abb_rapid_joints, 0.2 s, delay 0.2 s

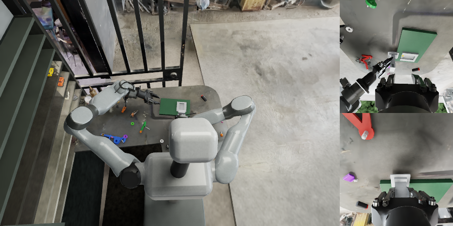R joints 46 62 -94 123 -33 -24 -72, 479 -61 56, 63 -6 -78, 9 100 0, 32. L joints 111 47 -62 -88 94 4 -54, 522 101 208, 7 -77 -64, 100 8 0, 48. Camera -184 39 1283, 49 -1 -87, -2 -100 0
T_ROB_R: MoveAbsJ [45.8,62.3,-93.7,122.5,-32.9,-23.5,-71.7], vmax, fine, tool0;
T_ROB_R: g_MoveTo 31.9;
T_ROB_L: MoveAbsJ [110.9,46.8,-61.9,-88.0,94.4,4.0,-53.6], vmax, fine, tool0;
T_ROB_L: g_MoveTo 48.1;

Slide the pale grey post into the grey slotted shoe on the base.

T_ROB_R: MoveAbsJ [45.8,62.5,-93.8,122.2,-33.1,-23.6,-71.5], vmax, fine, tool0;
T_ROB_R: g_MoveTo 0.0;
T_ROB_L: g_MoveTo 49.1;
